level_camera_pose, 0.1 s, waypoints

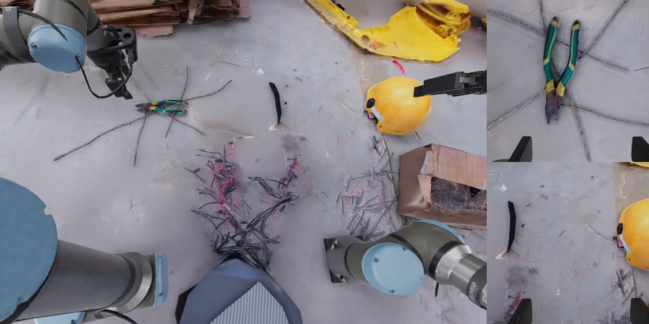R 439 350 290, -3 90 44, 100 0 6, 87. L -330 569 442, 4 100 1, 19 0 -98, 88. Camera 758, 6 94 32, 100 -6 0
R610587322497590544600500506087 L418642361504600501519500402088

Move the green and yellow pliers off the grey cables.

L423668370500600500504500400088
